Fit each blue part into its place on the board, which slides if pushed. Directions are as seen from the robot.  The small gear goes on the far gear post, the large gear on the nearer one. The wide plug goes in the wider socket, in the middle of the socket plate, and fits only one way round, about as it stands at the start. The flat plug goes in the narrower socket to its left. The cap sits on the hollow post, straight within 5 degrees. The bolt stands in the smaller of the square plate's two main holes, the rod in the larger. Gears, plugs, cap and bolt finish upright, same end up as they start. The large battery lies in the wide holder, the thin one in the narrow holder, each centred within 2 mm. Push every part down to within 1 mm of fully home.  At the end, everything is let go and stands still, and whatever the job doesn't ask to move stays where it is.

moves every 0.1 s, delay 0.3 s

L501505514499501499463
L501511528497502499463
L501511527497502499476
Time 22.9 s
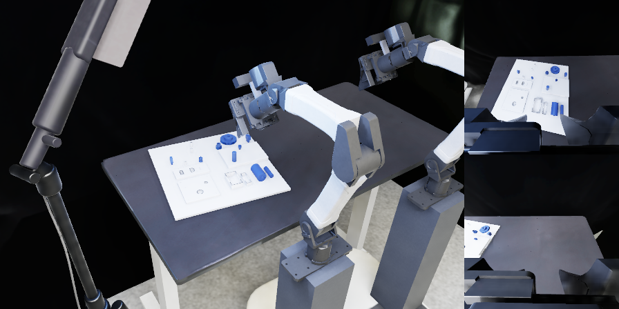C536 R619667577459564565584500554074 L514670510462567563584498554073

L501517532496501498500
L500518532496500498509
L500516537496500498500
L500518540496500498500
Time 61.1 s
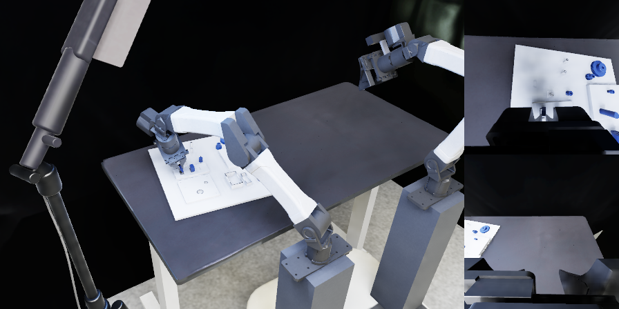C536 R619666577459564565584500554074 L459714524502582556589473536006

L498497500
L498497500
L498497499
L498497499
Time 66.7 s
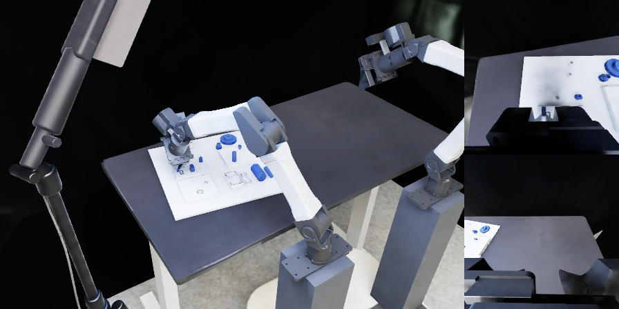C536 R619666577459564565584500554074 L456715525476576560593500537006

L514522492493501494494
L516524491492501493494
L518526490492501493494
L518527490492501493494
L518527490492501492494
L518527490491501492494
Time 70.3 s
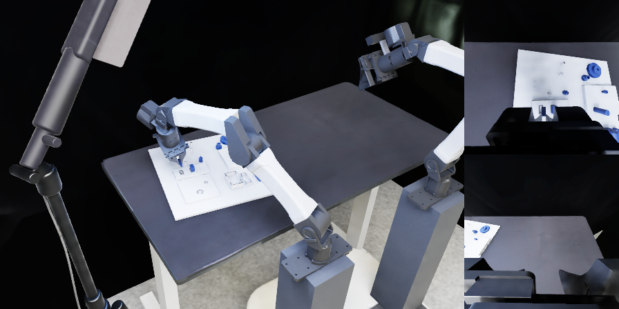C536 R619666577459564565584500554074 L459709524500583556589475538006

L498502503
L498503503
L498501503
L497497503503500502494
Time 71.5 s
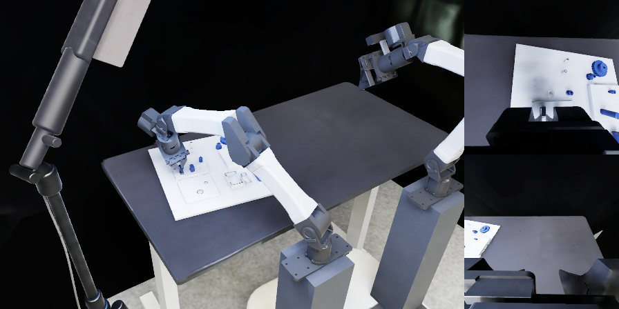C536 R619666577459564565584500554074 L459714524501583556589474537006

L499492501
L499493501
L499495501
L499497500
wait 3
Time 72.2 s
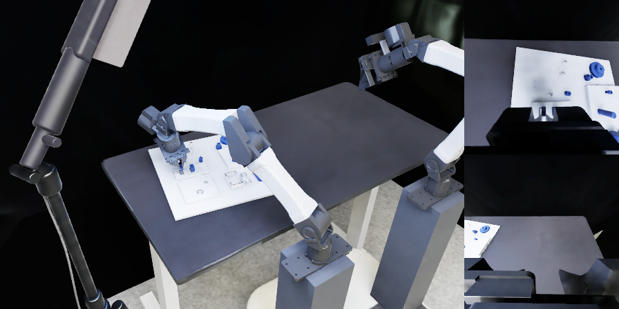C536 R619666577459564565584500554074 L459713524500582557589474537006

L499503499
L499506498
L500509497
L501510497
L502511497
L502509498
L502507499
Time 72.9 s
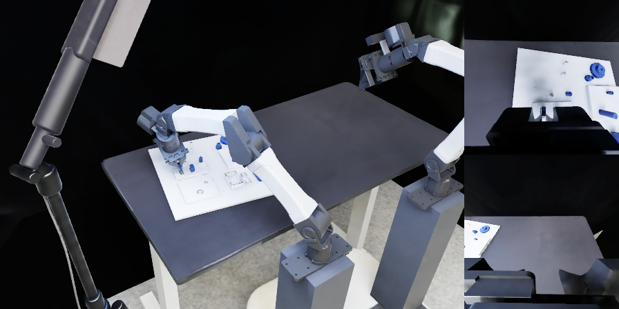C536 R619666577459564565584500554074 L459714524500582558589474537006

L502507499
L502505499
L502504499
L502505498
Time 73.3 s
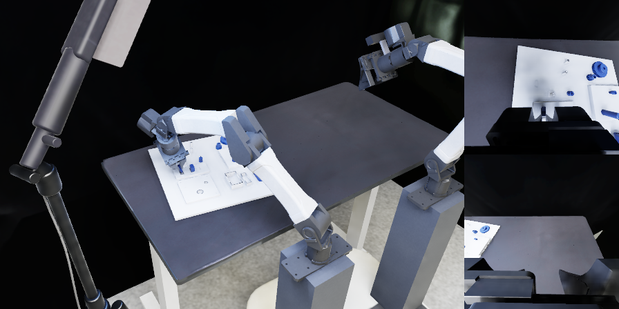C536 R619666577459564565584500554074 L458715524500582558589474537006

L503505498
L503505498
L502504498
L502503499
L502503499
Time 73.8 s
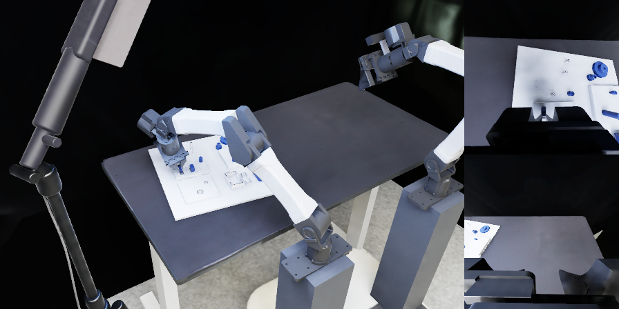C536 R619666577459564565584500554074 L458715524499581558589474537006

L502503499
L502503499
L502503499
L502503499
L502503499
L502503499
L502503499
L502503499
L502503499
L502503498
L501503498
L501503498
L502503499
L502502499
L501502499
L501502499
L496501500500500501494
L491499501500500503494
L487498503501500505494
L483497504502499506494
L480496505502499508494
L478496505503499508494
L479496505503499508494
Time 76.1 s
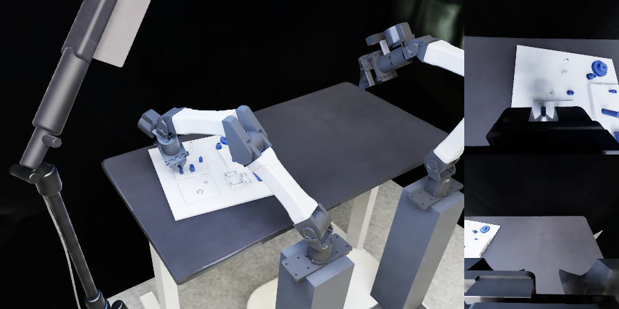C536 R619666577459564565584500554074 L459715523500582558589474536006

L479496506503499508494
L484496508503499511494
L489497510502500513494
L490497509502500517494
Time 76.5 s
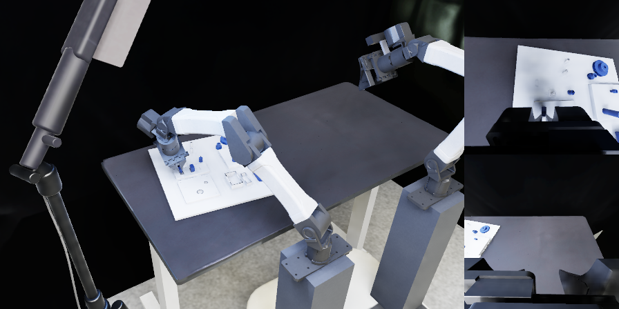C536 R619666577459564565584500554074 L458715523499582558590475537006

L489497508502499520494
L491498508501500521494
L493500507500500520494
L495504505499499516494
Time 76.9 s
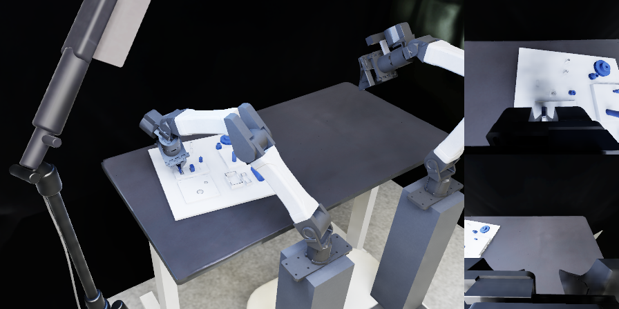C536 R619666577459564565584500554074 L458715523490580559592484536006

L498507504499499513494
L500511502498499507494
L501514500497499503494
L502516499496499500494
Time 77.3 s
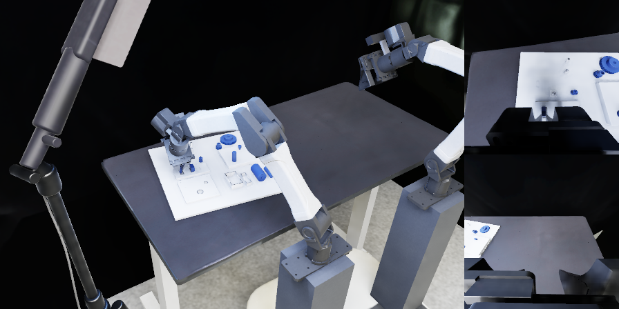C536 R619666577459564565584500554074 L459715523480578559593497536006

L504518498496499499494
L506521497495500498494
L507523496495500497494
L509525495494500496494
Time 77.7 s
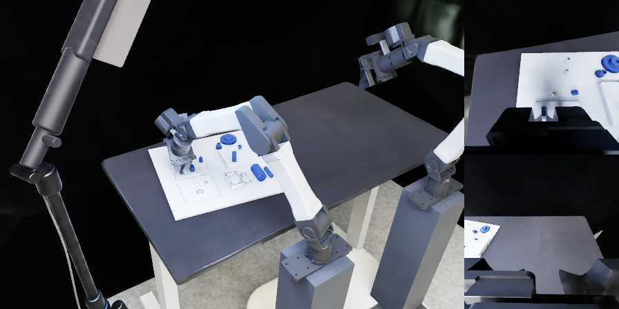C536 R619666577459564565584500554074 L459715523479578559593498536006

L509526495494499496494
L509525495494499496494
L509526495494499496494
L509526495494499496494
L509526495494499496494
L509525495494499496494
L509525495494499496494
L509526495494499496494
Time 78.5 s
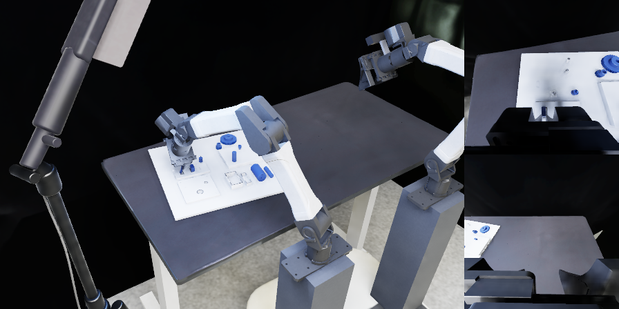C536 R619666577459564565584500554074 L459715523478577560593498536006

L509526495494499496494
L508518496494500496494
L507509496495500496494
L506502497496500497494
L504494497497500497494
L502486499498499499494
L499479501499499500494
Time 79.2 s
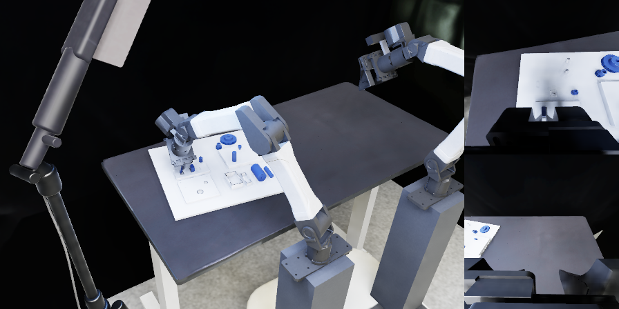C536 R619666577459564565584500554074 L459715523479578559593498536006

L494471504502499503494
L490464507504500505494
L489465508504499498494
L488467509504499490494
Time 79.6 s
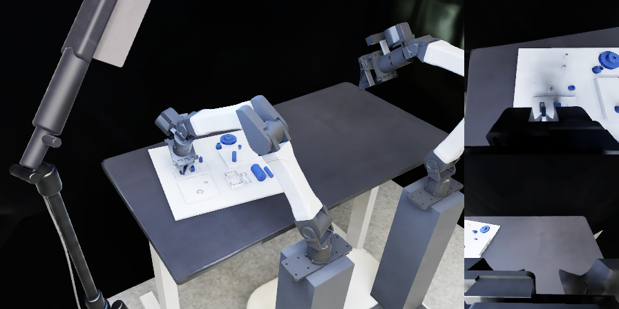C536 R619666577459564565584500554074 L462714521483581556593495536006

L489473510504499483494
L496489505501498476494
L507507497499498478494
L515514495498499483494
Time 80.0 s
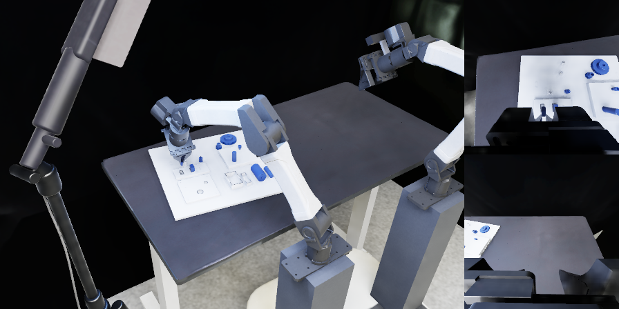C536 R619666577459564565584500554074 L457703524485580559593491535006

L518516496499500488494
L507513502501500495494
L500511505503500498494
L496506507504499501494
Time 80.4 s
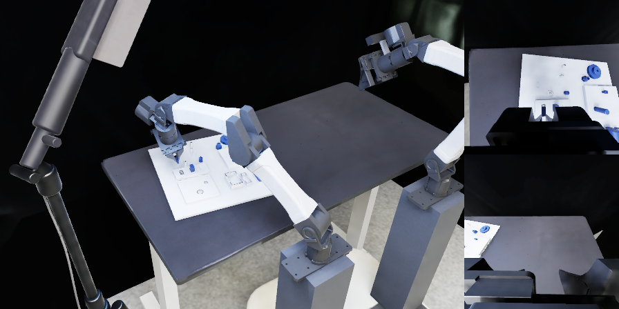C536 R619666577459564565584500554074 L458706522499583555590476538006

L492503509505499503494
L490502511505499504494
L488499512506499505494
L487498512506499506494
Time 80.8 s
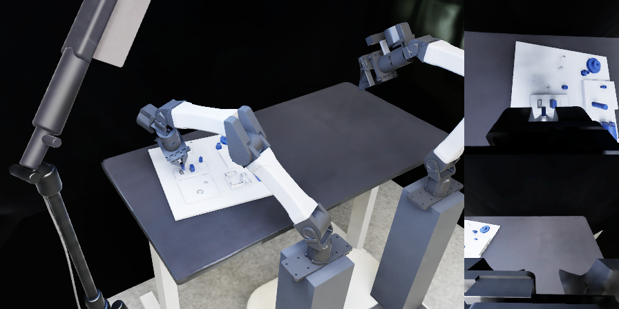C536 R619666577459564565584500554074 L461711520504585553588472538006

L488500511506499505494
L489496511506499505494
L488492511506499506494
L488490512506499506494
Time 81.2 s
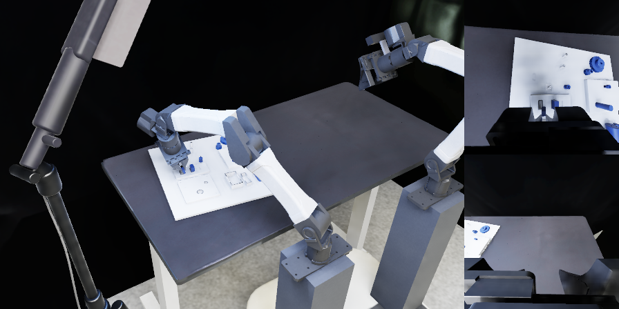C536 R619666577459564565584500554074 L462714520504585553588472538006

L488490511505499505494
L489490510505499505494
L489490510505499505494
L490490510505499505494
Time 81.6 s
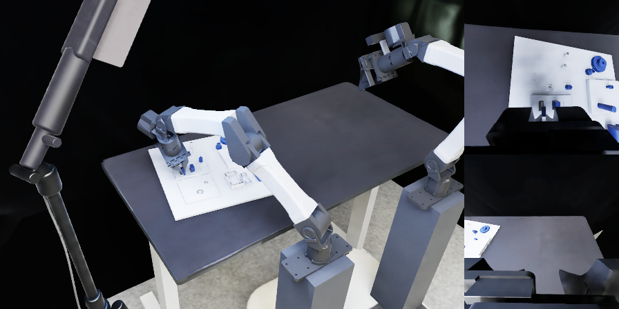C536 R619666577459564565584500554074 L461715520504584553588472538006

L492491508504500504494
L495492506503500503494
L497493503
L499494502
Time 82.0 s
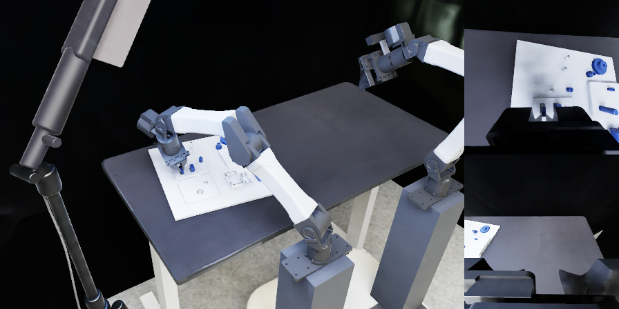C536 R619666577459564565584500554074 L459714522501583556588473538006

L500494501
L500495501
L500495500
L501496500
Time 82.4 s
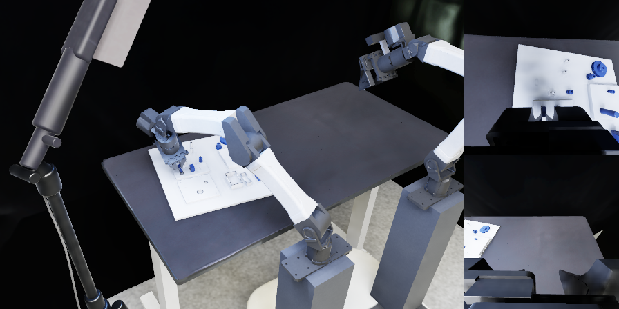C536 R619666577459564565584500554074 L458714523500582557589474538006

L502498499
L502498499
L502499499
hold
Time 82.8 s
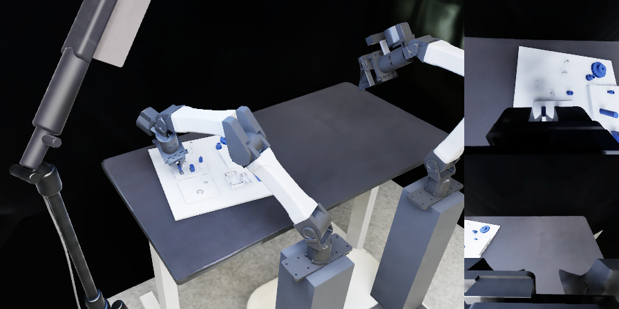C536 R619666577459564565584500554074 L458713523500582557589474538006

L502502499
L502503499
L502503499
L502503499
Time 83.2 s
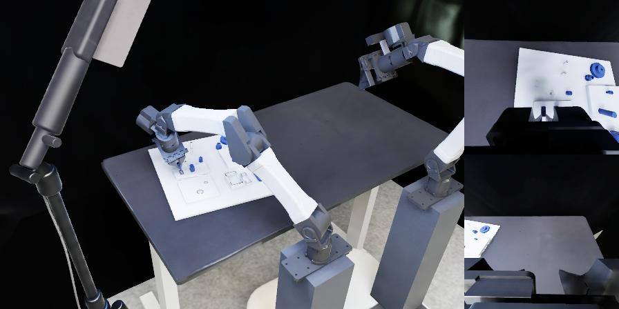C536 R619666577459564565584500554074 L458712523499582558589474538006

L502503499
L502503499
L503505498
L504507496
L505508495
L503506496
L497503500
L494501502502500503494
L493502503502500503494
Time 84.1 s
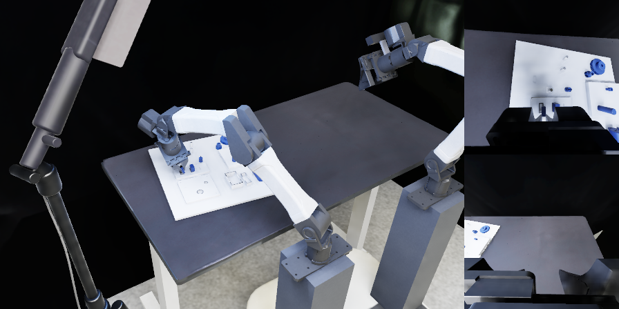C536 R619666577459564565584500554074 L461715521502583555588472538006

L494503502502500503494
L495503501
L496503501
L496503501
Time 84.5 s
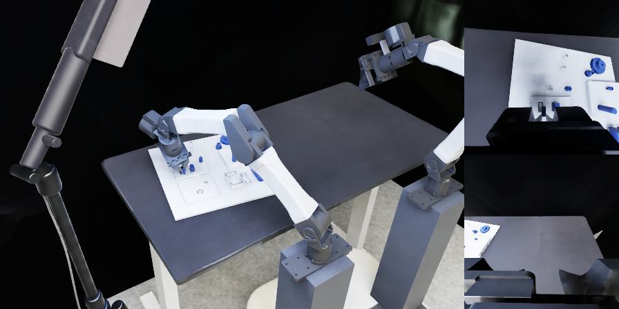C536 R619666577459564565584500554074 L461715521501583556588473538006

L496503501
L496502501
L496502500
L496502500
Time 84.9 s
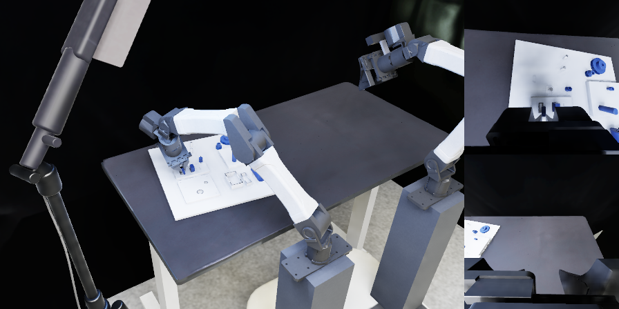C536 R619666577459564565584500554074 L461715521501582557589473538006

L497502499
L498502499
L499503499
L500502499
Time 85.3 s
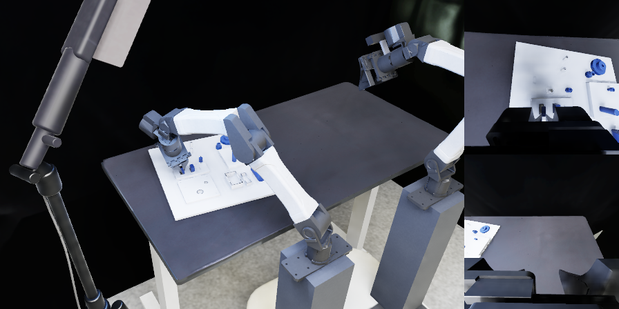C536 R619666577459564565584500554074 L460715522500582558589474537006

L500502499
L500502499
L500502499
L500502499
L501502499
L501502499
L501502499
L500502499
L500502499
L500502499
L501502499
L501502499
hold
L501502499
L500503499
L500504499
L501504499
L501504500
L496503500499500501494
L492503499500500502494
L488502499500499503494
L486501500500500504494
L485501501500499505494
L485501501500499505494
L487500501501499504494
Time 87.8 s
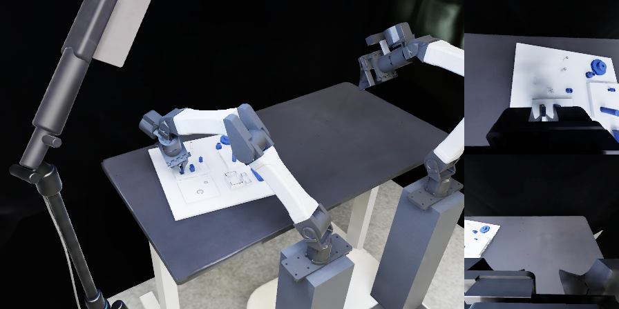C536 R619666577459564565584500554074 L460715522499582558589475537006

L487500501501499504494
L489497504502500508494
L490495508502500513494
L491495507502500518494
L490491506502500521494
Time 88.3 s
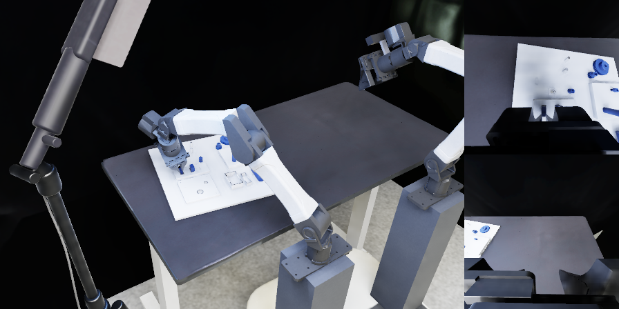C536 R619666577459564565584500554074 L459716522498582558590476537006

L491493505501500521494
L493495504501500520494
L496498503500499516494
L499500502500499512494
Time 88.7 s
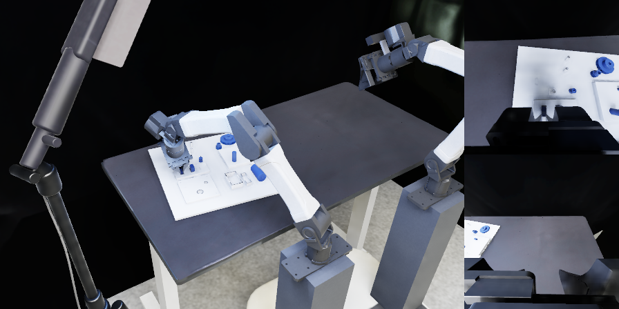C536 R619666577459564565584500554074 L460716522487580559593488536006

L501503500498499506494
L503507498497500503494
L504509497497500500494
L506511496496500499494
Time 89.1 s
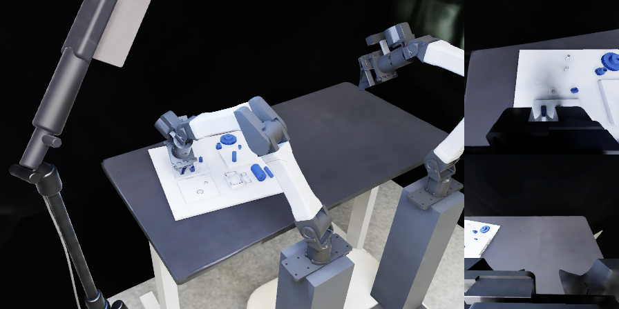C536 R619666577459564565584500554074 L460717522480578559593497536006

L507513495496500498494
L509516494495500497494
L510518492494500496494
L511518492494500496494
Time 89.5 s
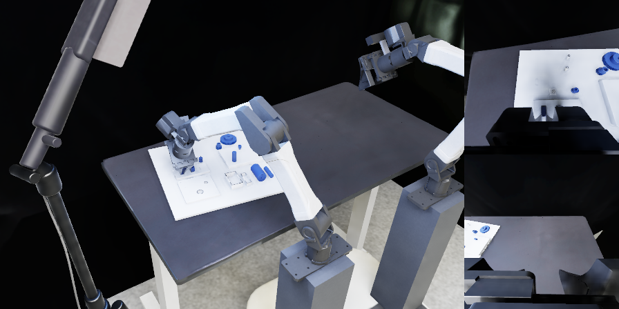C536 R619666577459564565584500554074 L460717522479578559593498536006

L510518492494499496494
L510518492494499496494
L511518492494499496494
L511518492494499496494
L511518492494499496494
L510518492494499495494
L510518492494499495494
L510517492494499495494
L511518492494499495494
L505508496497500498494
L500499500500500500494
L501498500500500500519
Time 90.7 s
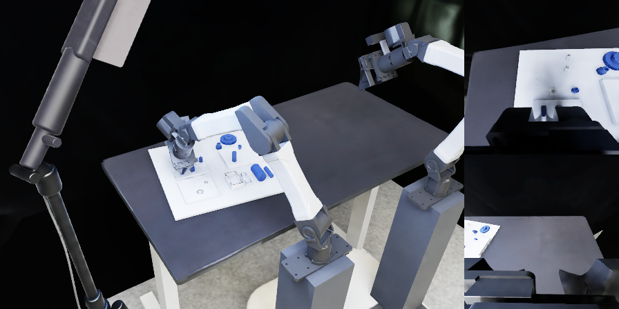C536 R619666577459564565584500554074 L460717522478578559593499536006

L501498500500500499518
L501486500500500499517
L500473501
L502460508500501500500
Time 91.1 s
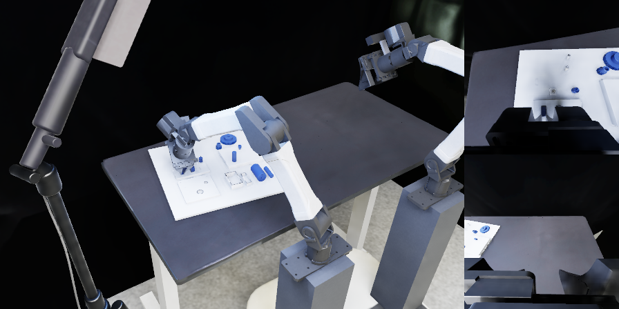C536 R619666577459564565584500554074 L460718522478579558593499537026

L503448516
L512455527499501502513
L523468534497501500513
L527480533496500498508
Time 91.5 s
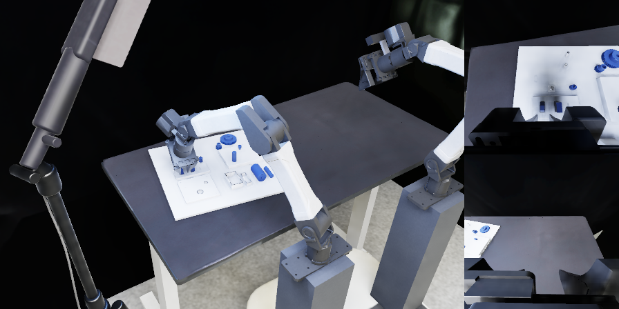C536 R619666577459564565584500554074 L461712522480581555593498537024

L526492532496498497500
L521502526495497497500
L517507521495496497500
L511504516496496497500
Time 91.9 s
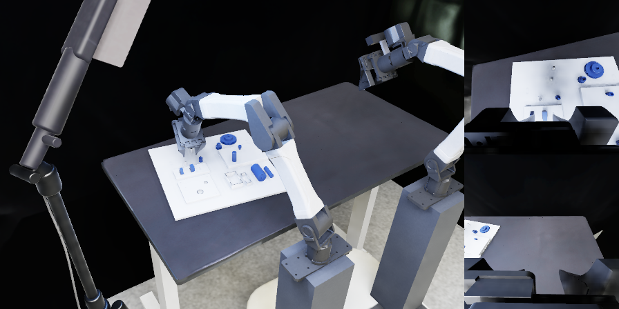C536 R619666577459564565584500554074 L469704533481582554595500532038

L506503513498497498500
L501502511500497500500
L500503509
L500504510501498500500
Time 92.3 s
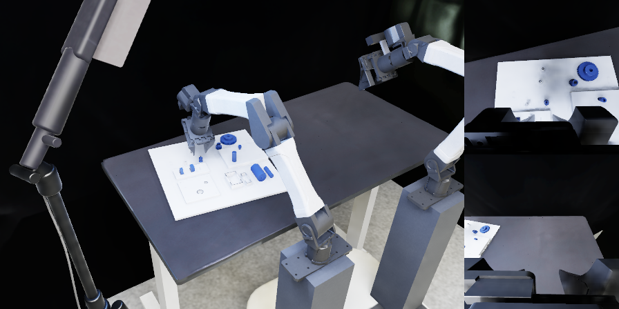C536 R619666577459564565584500554074 L475709538484586548594499533038

L501505511
L501506511501499500500
L500505511
L498504510
